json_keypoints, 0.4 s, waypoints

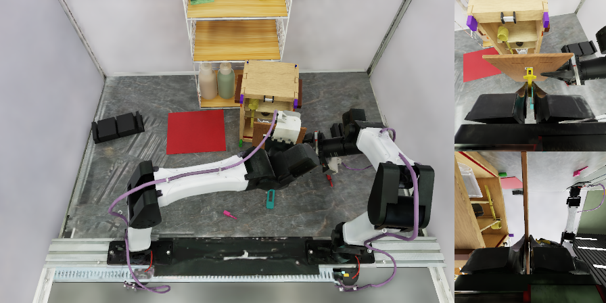R 275 -162 176, 14 86 -48, -99 16 1, 6. L 241 -110 230, 89 -16 -43, -18 -98 -1, 8. Camera -189 12 955, 50 2 -87, 0 -100 -3
{"right": {"points": [258.4, -265.9, 234.0, 287.8, -164.4, 175.6, 262.2, -160.2, 175.9]}, "left": {"points": [134.2, -90.5, 281.9, 238.4, -123.3, 230.3, 243.3, -95.8, 230.5]}}

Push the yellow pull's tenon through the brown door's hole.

{"right": {"points": [257.2, -266.0, 234.0, 284.6, -164.2, 175.9, 264.9, -160.8, 176.0]}, "left": {"points": [135.3, -88.2, 279.9, 240.6, -117.9, 229.7, 244.2, -98.2, 229.5]}}
